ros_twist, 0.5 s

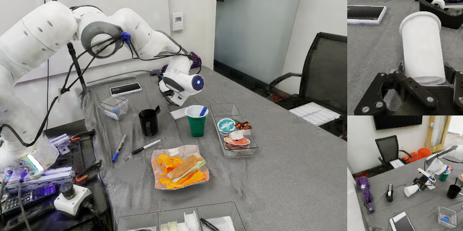R 672 255 37, -1 86 -52, 100 -1 -4, 69. Camera 242 -737 606, 33 76 -56, 90 -44 -6

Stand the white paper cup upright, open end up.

twist: {linear: {x: 0.001, y: 0.000, z: -0.001}, angular: {x: 0.00, y: -0.01, z: 0.00}}
gripper: {position: 0.084}
